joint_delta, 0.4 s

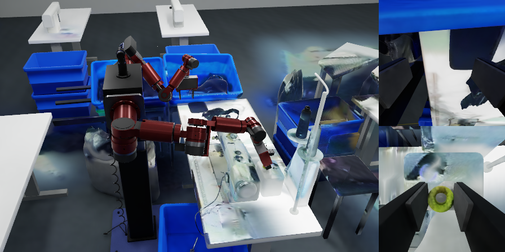R joints -3 76 146 22 -61 51 6, 662 -381 156, 40 0 -92, -1 -100 0, 30. L joints -128 -117 79 -107 41 137 -67, 373 429 104, -1 -2 -100, 100 2 -1, 78. Camera 116 -1555 1228, 11 82 -56, 99 -14 0

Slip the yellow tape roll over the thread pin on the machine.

R602522489541495573554492
